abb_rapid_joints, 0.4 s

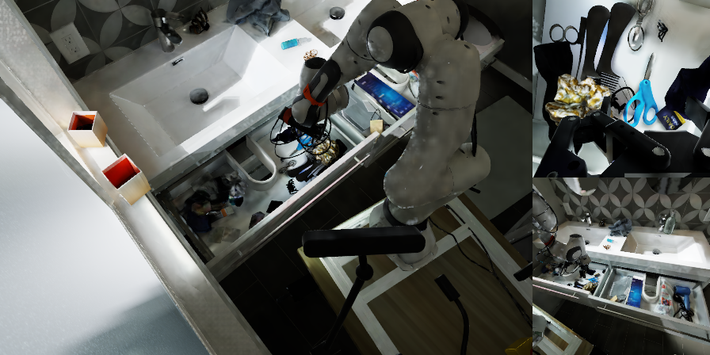R joints -9 29 11 -140 -3 163 69, 449 40 -167, -7 7 -100, 91 42 -4, 87. Camera -138 545 972, 39 -23 -89, -50 -87 1
MoveAbsJ [-9.1,28.7,10.9,-139.5,-3.0,163.3,69.4], vmax, fine, tool0;
g_MoveTo 87.0;

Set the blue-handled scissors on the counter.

MoveAbsJ [-8.5,30.1,10.6,-137.4,-3.2,162.7,69.7], vmax, fine, tool0;
g_MoveTo 87.8;
